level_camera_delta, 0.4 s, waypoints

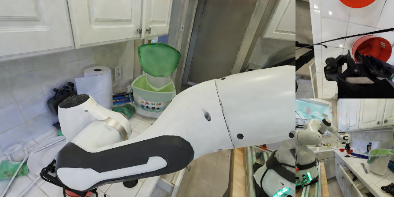R -153 529 291, 3 100 -1, -94 3 35, 24. Camera 586, 3 50 86, 100 -7 0

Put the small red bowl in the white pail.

R495500503501500503476
